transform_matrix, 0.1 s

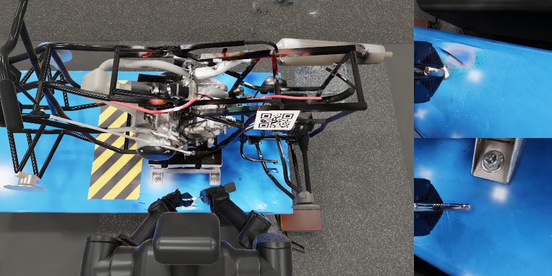R 296 -34 16, 9 27 -96, -94 -29 -17, 10. L 278 36 35, 13 -48 -87, 97 26 0, 14. Camera 70 -50 1626, 33 0 -94, 0 -100 0
right matrix: 0.326 -0.940 0.095 0.296 -0.918 -0.292 0.267 -0.034 -0.223 -0.174 -0.959 0.016; gripper: 0.010
left matrix: -0.226 0.966 0.126 0.278 0.840 0.259 -0.476 0.036 -0.493 -0.002 -0.870 0.035; gripper: 0.014

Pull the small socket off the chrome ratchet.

right matrix: 0.325 -0.941 0.095 0.296 -0.919 -0.291 0.265 -0.035 -0.222 -0.174 -0.959 0.016; gripper: 0.000
left matrix: -0.230 0.965 0.126 0.278 0.836 0.262 -0.482 0.034 -0.498 -0.005 -0.867 0.046; gripper: 0.000
